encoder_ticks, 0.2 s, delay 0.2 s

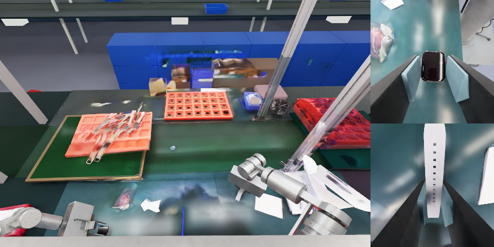R joints 131 -98 38 32 29 -67 -113, 422 -271 27, 0 0 -100, -53 -85 -1, 17. L joints -81 -49 134 -91 -66 39 74, 255 353 41, 4 -57 -82, -100 -7 0, 34. Torso joints 148. Base. Camera 73 2 876, 69 0 -73, -1 -100 0
3538,932,2484,2407,2378,1282,757,17,1123,1487,3568,1008,1295,2495,2896,34,148,0,0,2048

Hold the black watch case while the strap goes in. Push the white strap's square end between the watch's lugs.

3523,940,2490,2466,2359,1243,813,11,1130,1485,3583,953,1374,2499,2800,29,148,0,0,2048
